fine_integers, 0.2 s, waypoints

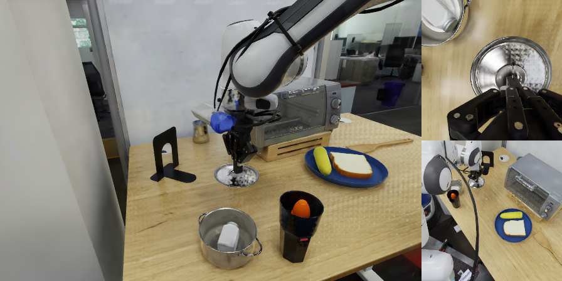R 628 145 98, -2 2 -100, 95 -32 -2, 3. Camera 304 548 417, 66 -63 -42, -70 -72 -3
62803,14451,9790,-25299,-18132,29,315

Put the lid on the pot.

59578,17780,10772,-24441,-19706,8,0
